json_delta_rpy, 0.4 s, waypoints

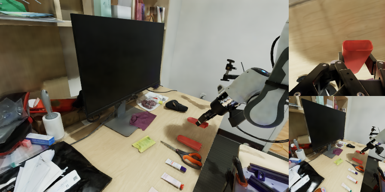R 325 -280 74, 43 -8 -90, 29 95 6, 40. Camera 248 398 507, 47 -76 -45, -82 -56 8

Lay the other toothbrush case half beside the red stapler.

{"arm": {"position": {"x": -0.3, "y": 22.9, "z": -29.2}, "rotation": {"roll": -0.4, "pitch": 1.5, "yaw": 16.1}, "grip": 0.00}}
